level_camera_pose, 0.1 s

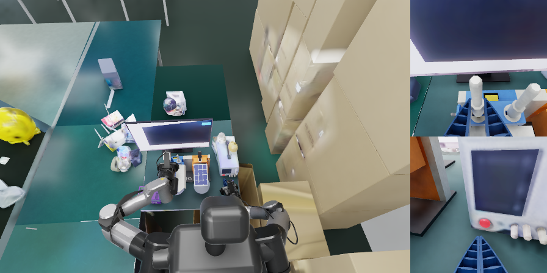R 131 1427 581, -30 34 89, 95 1 32, 0. L -217 1188 618, -5 47 88, 100 1 6, 15. Camera 1450, 0 83 55, 100 0 0
R533857395470534589595501532000 L446797404495547588600501506015

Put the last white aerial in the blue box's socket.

R533857395470534589595500532000 L446798404495547588600501506000
